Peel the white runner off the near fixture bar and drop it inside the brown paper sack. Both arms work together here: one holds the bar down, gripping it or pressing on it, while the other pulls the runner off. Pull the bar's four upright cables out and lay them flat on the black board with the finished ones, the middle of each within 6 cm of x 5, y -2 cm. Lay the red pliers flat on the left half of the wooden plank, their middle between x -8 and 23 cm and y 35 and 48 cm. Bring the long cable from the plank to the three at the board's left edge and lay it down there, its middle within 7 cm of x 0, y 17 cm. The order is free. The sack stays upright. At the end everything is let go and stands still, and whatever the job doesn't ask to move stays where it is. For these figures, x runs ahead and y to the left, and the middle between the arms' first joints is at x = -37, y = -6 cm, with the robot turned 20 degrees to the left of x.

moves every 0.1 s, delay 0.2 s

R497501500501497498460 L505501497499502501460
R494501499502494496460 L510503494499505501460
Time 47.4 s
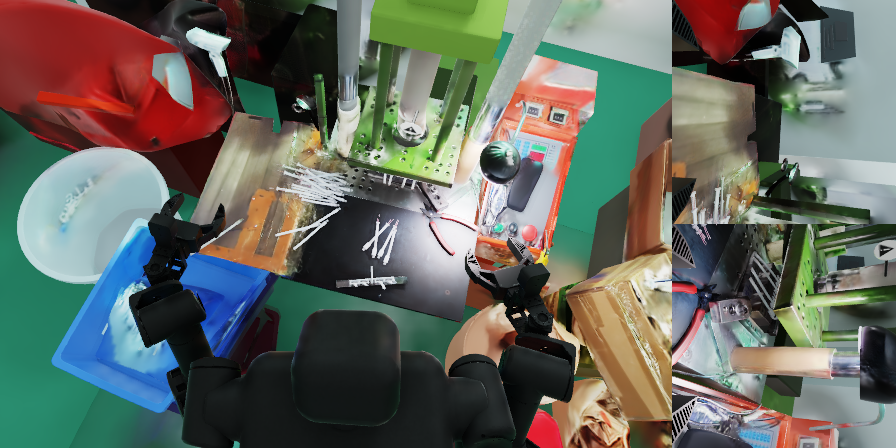C568 R583754347474529592596504526094e575772223 L418749375524526593597503474095e425779257

R487505498503488491460 L523507487497510502460
R482506497504483487460e539472477 L531510482496513504460
R475510496505476483475e550466482 L543513475495518506476e476491475
R472512495506471479485 L552516469494523506486e471488474
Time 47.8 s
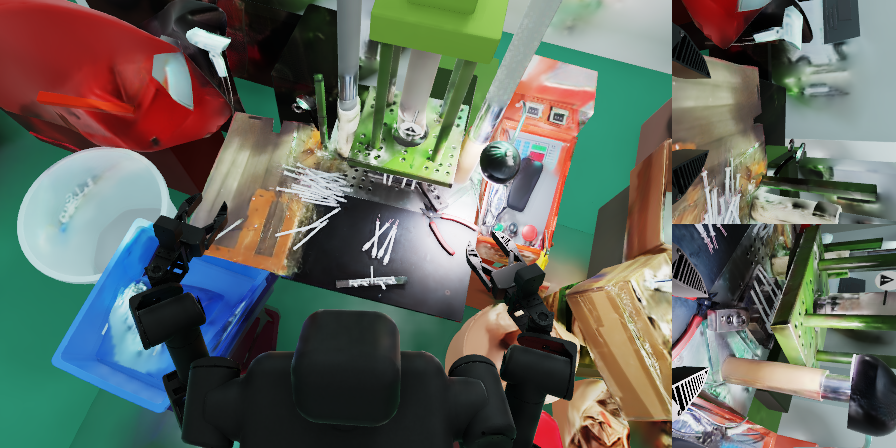C568 R579753347465527590592493538053e581768219 L425750371533529590593505464054e422778254

R469513494507468478495 L554518466493524507495
R468511495508467477500 L556519466492524507500
R469511496509468477500 L559518465493525507500
R469509497509468477500 L558518465493526507500
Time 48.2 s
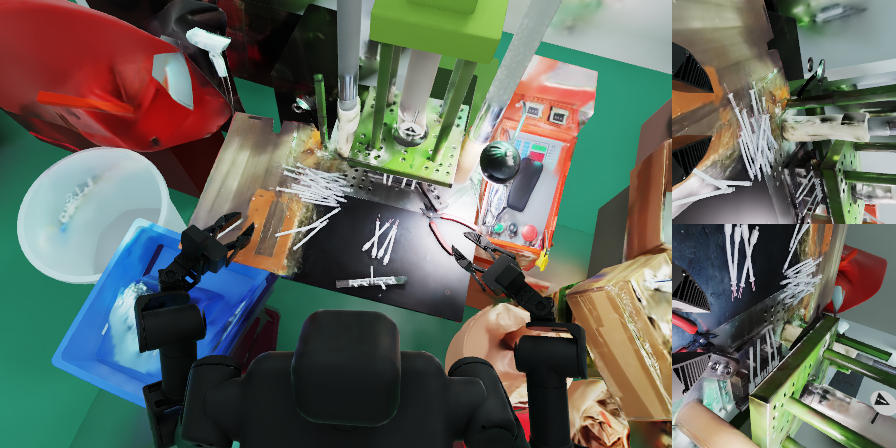C568 R569755346442533575566466567034e598757217 L443755360554538575579508439036e413775246

R469509496509467477500 L558518465493526507500
R469507497510467477500 L558516466493526507500
R469508497509467477500 L558515466493525507500
R469508497509467476500 L555514467494524507500
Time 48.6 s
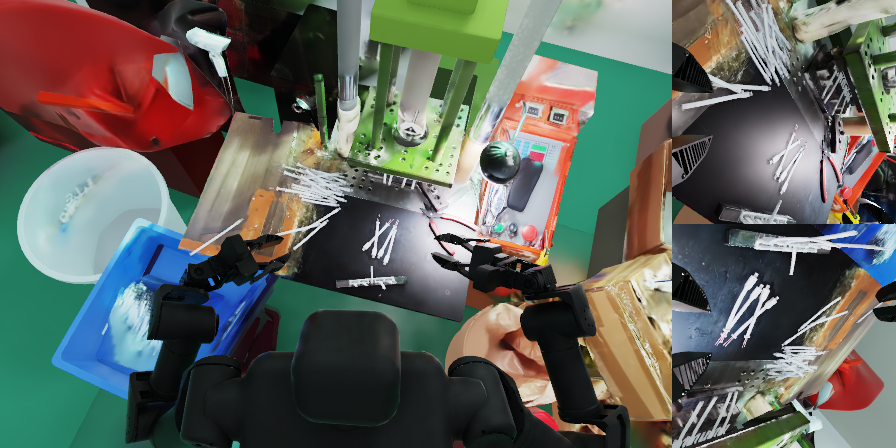C568 R554760344426551543505440580034e618747236 L469764342573553543547507412036e401768250

R470508497510467476500 L547511472495521506500
R473507497509470479500 L538510478496518505500
R483504498506480485500 L520505489498510502500
R477501500507478485500 L511503494499505501500
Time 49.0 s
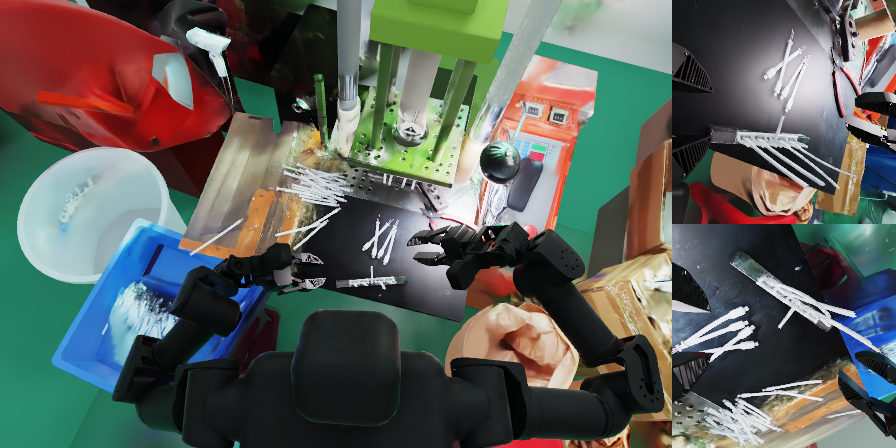C568 R541763343433572516450439562034e627732262 L489769329577562514516502401036e396763264

R472505498509470479500 L510503494499504501500
R466502499511467479500 L507502496499503501500
R468502500510469480500 L502501500
R473502500508474483500e465487550
